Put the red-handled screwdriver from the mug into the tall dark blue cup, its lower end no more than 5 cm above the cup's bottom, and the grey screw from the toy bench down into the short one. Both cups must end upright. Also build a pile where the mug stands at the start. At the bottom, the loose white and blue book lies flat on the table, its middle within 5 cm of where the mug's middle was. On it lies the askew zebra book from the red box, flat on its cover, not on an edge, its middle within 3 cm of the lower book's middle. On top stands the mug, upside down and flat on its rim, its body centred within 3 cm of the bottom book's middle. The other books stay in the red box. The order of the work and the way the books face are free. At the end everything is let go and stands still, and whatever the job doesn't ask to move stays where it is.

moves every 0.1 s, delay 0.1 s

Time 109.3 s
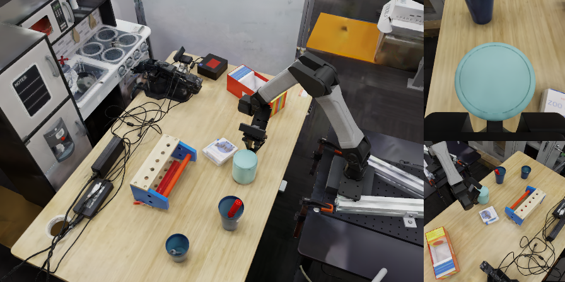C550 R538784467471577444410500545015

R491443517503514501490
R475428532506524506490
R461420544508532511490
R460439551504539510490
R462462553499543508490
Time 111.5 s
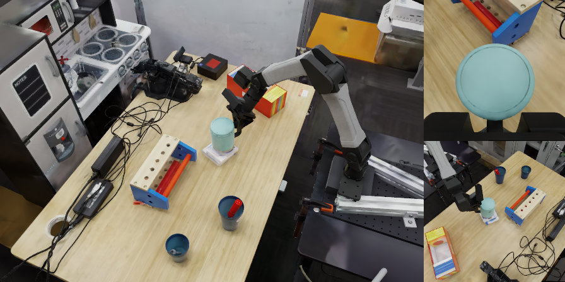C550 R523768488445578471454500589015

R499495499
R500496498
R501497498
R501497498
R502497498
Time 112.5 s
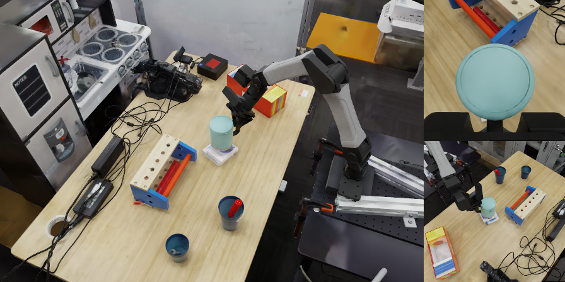C550 R523766487443577471453499589015

R501502499
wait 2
R499506498500499499490
R497511495
R498518495
R499524495499499499490
R500528495498499498490
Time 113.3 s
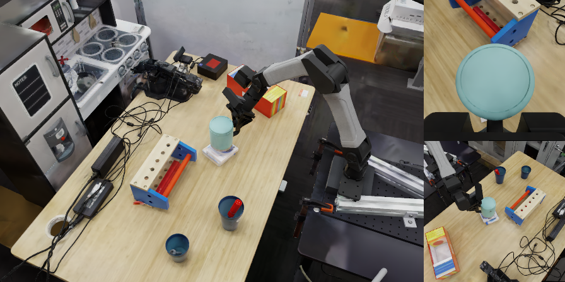C550 R522767487442577472453497588015

R501530495498499497490
R502531495497499497490
R504531493496499496490
R504526496497500496490
R502520501498501497490
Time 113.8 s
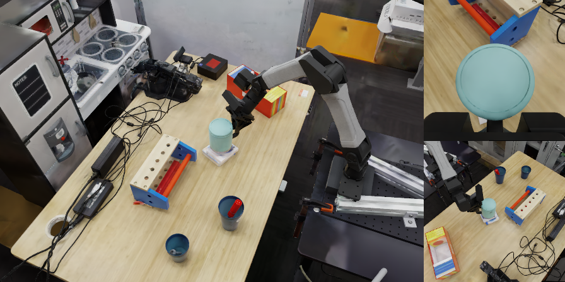C550 R522770487442577472453497588015

R502518501498501498490
R502518500498501497490
R503518499497500497490
R503519498497500497490
R503518498497500497490
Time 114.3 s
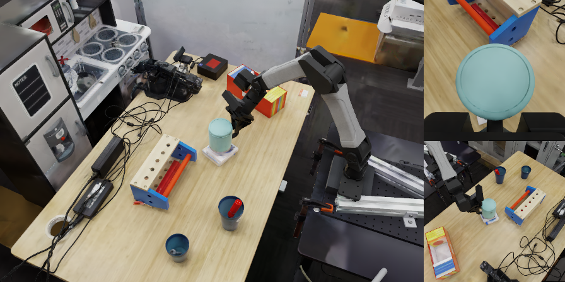C550 R521770488442576472453496588015

R502519497497500497490
R502516498498500497490
R501509500
R499501502
R499501503
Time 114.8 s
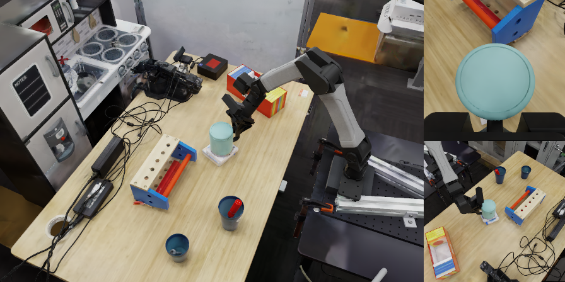C550 R522775487443577470453500588015

R499501502
R500501502
R500501502
R500501502
hold
R501501502
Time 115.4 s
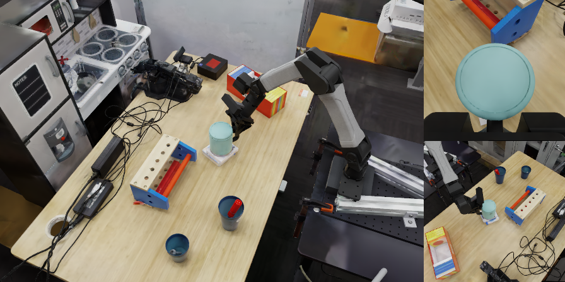C550 R522775487443577470453500588015

R501501501
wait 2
R501501502
R501501502
R501501501
R501501501500500499540
R501501501500500499540
R501500501500500500540
R504502498500500499519
R505504496
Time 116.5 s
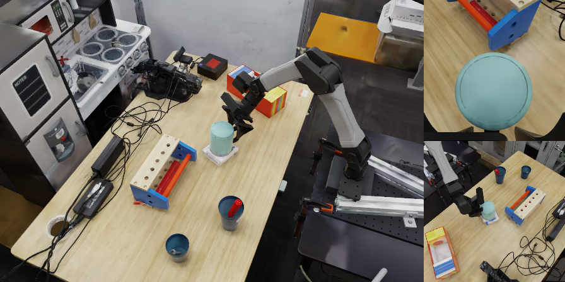C550 R521774488442576471453498588060

R506504496
R506504496
R504494497499499500500
R503485498499499502500
R507481498499497503500
R512478496498496503500
R521470499497495503500
R527461501496496504500
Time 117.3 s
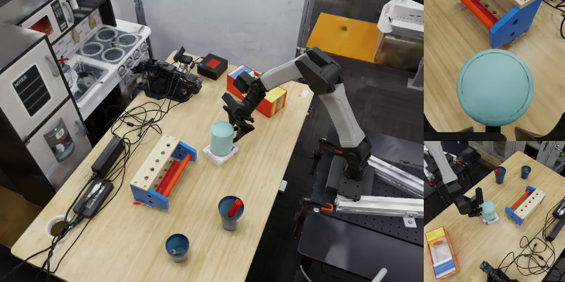C550 R524774489443577470453499588060

R525444513499497509500
R521432521501498513500
R516438518501498513500
R511447513501498512500
R507477497498497505500
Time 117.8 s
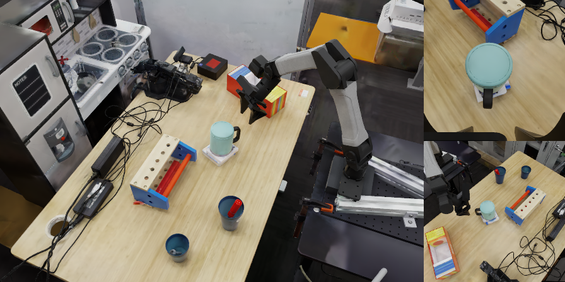C550 R533759498436572473456495590060

R508503485494497498500
R505506484495497498500
R505505486495498498500
R504504487496498499500
R503502488496498499500
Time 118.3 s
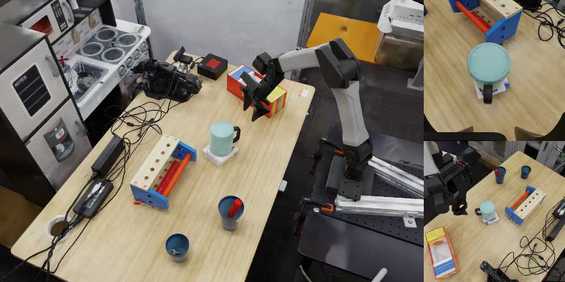C550 R535759497437572471456497590060

R503502489496498499500
R502501490497498500500
R501501491497498500500
R501500492497498500500
R499499495
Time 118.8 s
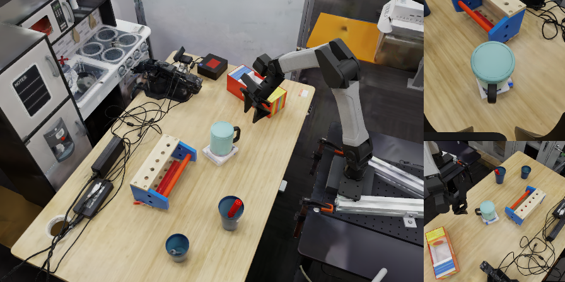C550 R536760495438572469455499589060

R499499498
hold
R499499501
R499499502
R499499502
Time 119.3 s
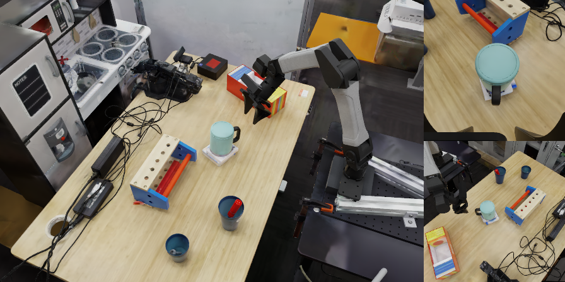C550 R536760494438571467454501589060

R499499502
R499499502
R499500502
R499500502
R499499502
R499499502
R499498502
R499498502
R499498502
R499499502
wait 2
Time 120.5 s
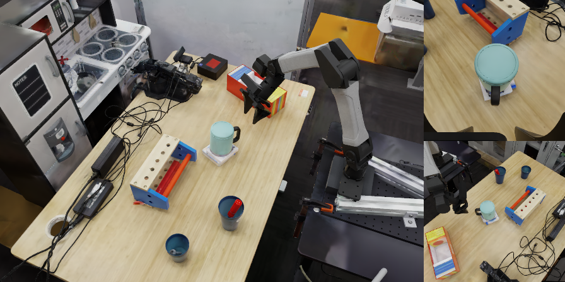C550 R535760494438571467454500589060

hold
hold
hold
hold
hold
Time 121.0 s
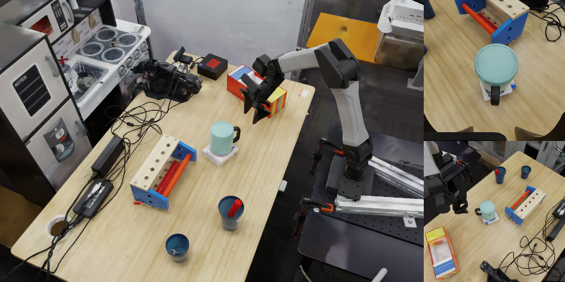C550 R535760494438571467454500589060

hold
hold
hold
hold
hold
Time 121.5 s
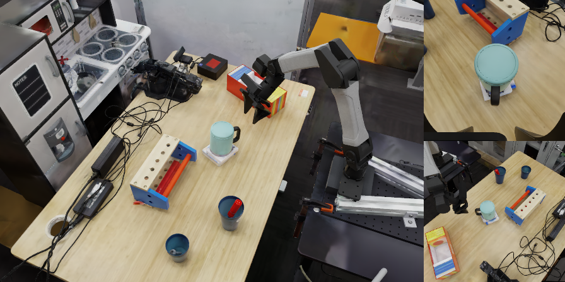C550 R535760494438571467454500589060

done
